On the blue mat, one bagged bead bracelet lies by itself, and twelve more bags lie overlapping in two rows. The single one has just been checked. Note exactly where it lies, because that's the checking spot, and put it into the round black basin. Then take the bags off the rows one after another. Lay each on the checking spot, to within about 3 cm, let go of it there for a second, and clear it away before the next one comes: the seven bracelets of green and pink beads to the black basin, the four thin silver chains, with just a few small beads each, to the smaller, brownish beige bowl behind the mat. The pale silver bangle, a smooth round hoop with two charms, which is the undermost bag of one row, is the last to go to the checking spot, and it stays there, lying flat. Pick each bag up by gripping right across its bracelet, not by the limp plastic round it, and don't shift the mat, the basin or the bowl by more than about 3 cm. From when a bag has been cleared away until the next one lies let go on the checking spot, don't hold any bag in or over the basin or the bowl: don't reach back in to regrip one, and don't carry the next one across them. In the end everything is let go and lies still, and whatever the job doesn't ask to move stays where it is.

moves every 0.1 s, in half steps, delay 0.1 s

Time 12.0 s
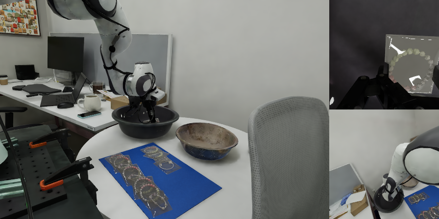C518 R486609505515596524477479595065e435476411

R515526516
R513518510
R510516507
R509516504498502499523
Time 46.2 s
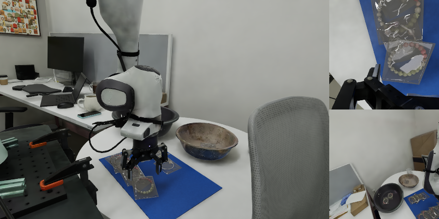C518 R485608384500600500592500540088e454441376

R500496500
R501496503
R502496501
R501496503
R501496503
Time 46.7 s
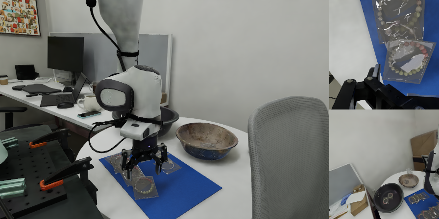C518 R485608383500600500592500539088e454441375

R501496503
hold
hold
hold
hold
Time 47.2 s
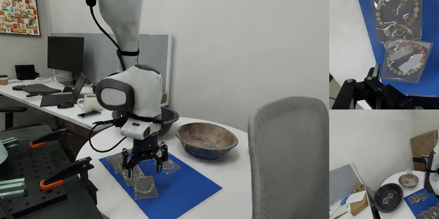C518 R486607384500600500592499540088e454441375

hold
hold
hold
hold
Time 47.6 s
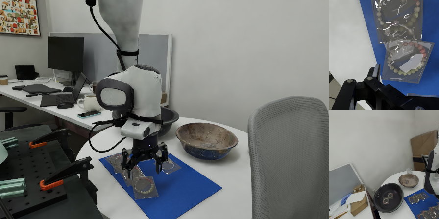C518 R486607384500600500592500540088e454441375

R498512499
R498524499
R498544499
R501562498
R503568497
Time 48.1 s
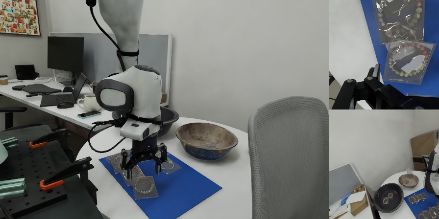C518 R485608383499600501592501539088e455442374

R510568498
R513554500
R514540502
R514530504
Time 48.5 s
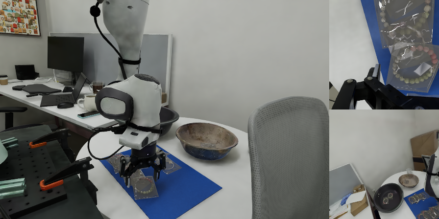C518 R484615383498600501592502538088e459447374

R512522503
R512520503498498495460
R509520500497498497460
R505516498499498497460
